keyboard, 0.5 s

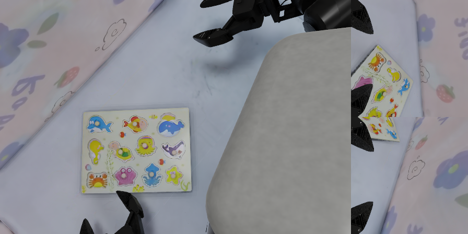R 46 696 363, -81 58 5, 21 21 96, 92. L -181 782 -64, -53 59 61, 75 0 66, 92. Camera 883, 0 98 19, 100 0 0

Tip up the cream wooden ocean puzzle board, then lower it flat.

R> a27 f36 s89 k16 q7 j3
